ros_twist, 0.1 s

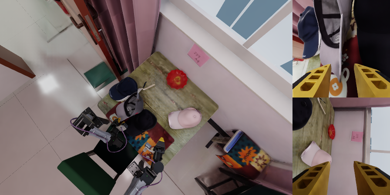R 310 -210 268, 83 53 -20, 17 10 98, 41. L 180 106 60, 81 32 -49, 0 -83 -55, 40. Camera 275 -113 1256, 16 18 -97, 73 -68 -1

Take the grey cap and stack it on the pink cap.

right_twist: {linear: {x: 0.000, y: 0.000, z: 0.000}, angular: {x: 0.00, y: 0.00, z: 0.00}}
right_gripper: {position: 0.042}
left_twist: {linear: {x: 0.000, y: 0.000, z: 0.000}, angular: {x: -0.03, y: 0.04, z: 0.02}}
left_gripper: {position: 0.040}
